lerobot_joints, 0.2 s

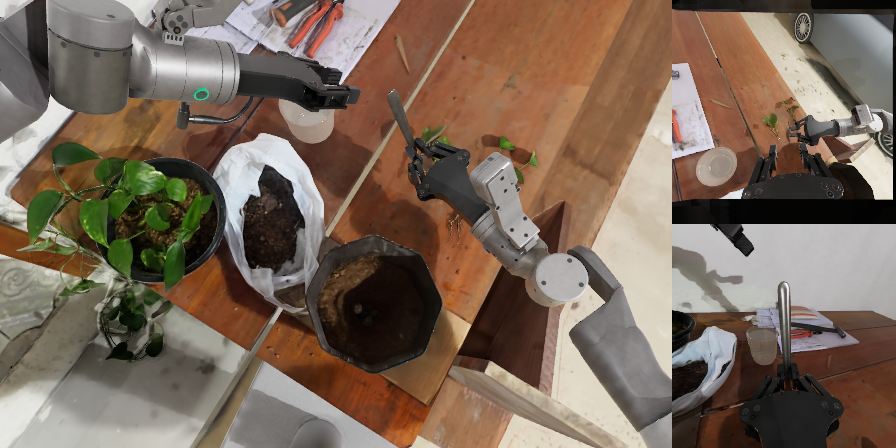R joints 61 36 -92 -81 56 -16 9, 527 58 174, 46 88 -11, 88 -44 19, 10. L joints -92 74 84 -110 -118 42 9, 492 160 314, 57 -60 -56, -52 -79 33, 34. Camera 218 43 751, 26 12 -96, 41 -91 0
{"right_j1.pos": 61.4, "right_j2.pos": 35.7, "right_j3.pos": -91.7, "right_j4.pos": -81.2, "right_j5.pos": 55.9, "right_j6.pos": -16.4, "right_j7.pos": 8.8, "right_grip.pos": 13, "left_j1.pos": -91.7, "left_j2.pos": 74.4, "left_j3.pos": 83.5, "left_j4.pos": -110.4, "left_j5.pos": -118.4, "left_j6.pos": 41.8, "left_j7.pos": 8.6, "left_grip.pos": 47}

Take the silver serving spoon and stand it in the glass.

{"right_j1.pos": 59.8, "right_j2.pos": 34.0, "right_j3.pos": -90.1, "right_j4.pos": -83.4, "right_j5.pos": 57.5, "right_j6.pos": -15.1, "right_j7.pos": 4.3, "right_grip.pos": 0, "left_j1.pos": -91.7, "left_j2.pos": 74.4, "left_j3.pos": 83.5, "left_j4.pos": -110.4, "left_j5.pos": -118.4, "left_j6.pos": 41.8, "left_j7.pos": 8.6, "left_grip.pos": 47}
